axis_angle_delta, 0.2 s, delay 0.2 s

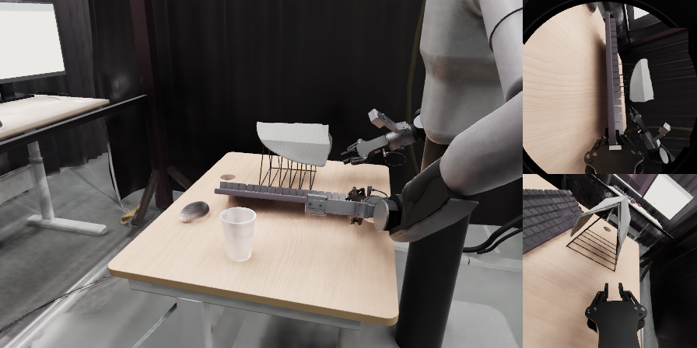R 248 -262 63, 89 4 -46, 27 -86 44, 24. L 221 68 55, 37 -85 -37, 1 -40 92, 15. Camera 201 1003 501, 24 -90 -37, -97 -26 0

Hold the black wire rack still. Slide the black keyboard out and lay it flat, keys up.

right position: 0.0 0.0 0.0; rotation: -0.80 0.08 0.60 0.1; gripper: 2.4
left position: -0.8 -2.0 -1.7; rotation: -0.93 -0.03 0.37 8.1; gripper: 0.0
